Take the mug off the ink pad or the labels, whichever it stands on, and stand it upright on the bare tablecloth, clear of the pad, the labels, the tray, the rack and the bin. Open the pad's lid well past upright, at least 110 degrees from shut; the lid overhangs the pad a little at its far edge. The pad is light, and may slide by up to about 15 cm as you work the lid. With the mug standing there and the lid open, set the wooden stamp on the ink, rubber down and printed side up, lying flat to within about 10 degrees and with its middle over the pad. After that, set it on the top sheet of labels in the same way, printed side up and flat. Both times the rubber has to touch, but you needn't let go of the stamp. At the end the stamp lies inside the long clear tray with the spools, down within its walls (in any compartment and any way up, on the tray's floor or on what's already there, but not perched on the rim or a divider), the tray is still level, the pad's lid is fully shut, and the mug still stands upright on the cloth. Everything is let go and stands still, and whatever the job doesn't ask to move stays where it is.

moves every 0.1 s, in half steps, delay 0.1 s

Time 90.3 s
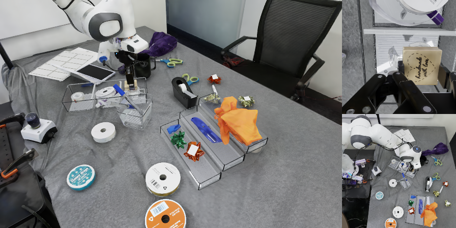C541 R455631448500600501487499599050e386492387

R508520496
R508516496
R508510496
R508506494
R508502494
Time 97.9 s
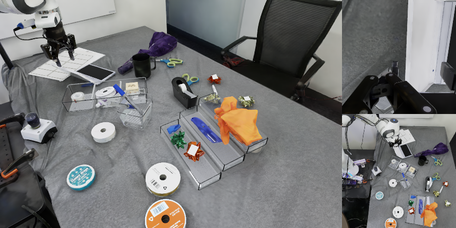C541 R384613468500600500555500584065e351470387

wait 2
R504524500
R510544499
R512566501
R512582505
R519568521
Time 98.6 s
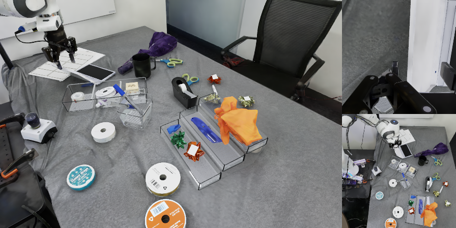C541 R384617467499600500555501584065e352472388

R528548538
R539516552
R547492561
R548480565
R550474565
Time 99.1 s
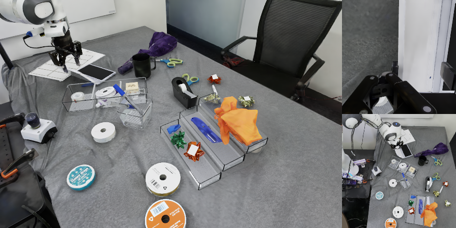C541 R387622473499600501555499584065e356476393

R554478573
R560482581
R547496563
R550508569496500500490
R552518573496500500490
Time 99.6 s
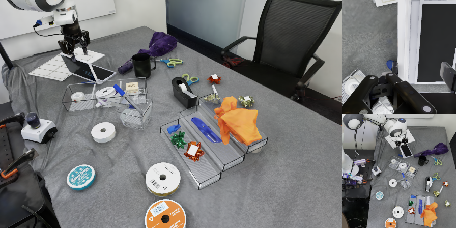C541 R395615484500600502555499584064e358479396

R546520565494500500492
R550532571494500500494
R554544575494500500494
R546544565496500500495
R546558565
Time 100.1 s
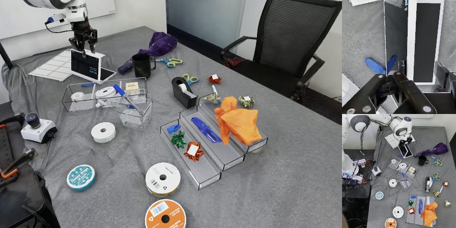C541 R402617495499600501555499584049e362486403

R545570563
R539562552
R535568548
R530566542
R526558536
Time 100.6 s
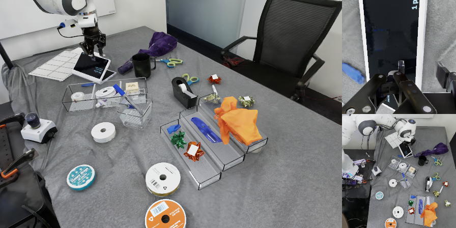C541 R407626503499600502555499584049e366497410

R522554529
R519548523
R517544519
R513536515
R511532513
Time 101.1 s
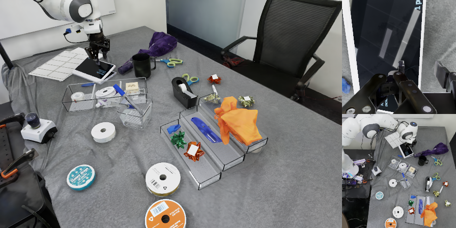C541 R409633506498600502555499584049e368505413

R511530511496498496500
R510526509496498496500
R510528509496498496500
R510530509
R510526509
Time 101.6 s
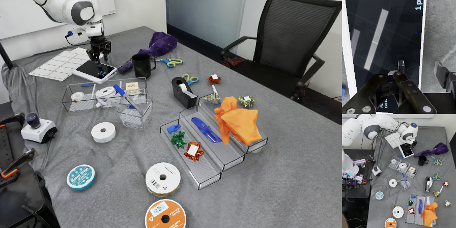C541 R410636507498600501555500584049e369507414

R510522509
R510518509
R510516509
R508514508
R504510506
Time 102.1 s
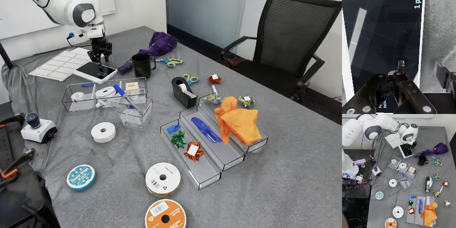C541 R411638507499600501555500584049e369509415

R502506504
R500506500
R500506498
R500482498
R500458498
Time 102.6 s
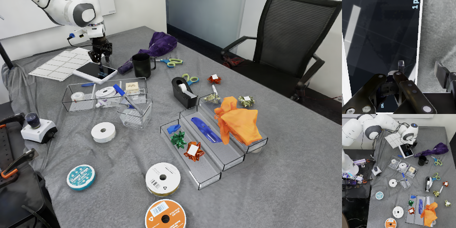C541 R411639508500600500554500584049e368510416

R500420498498502500527
R498384494498502500527
R497376490498502502537
R495384484498502502528
R491420479498502502519
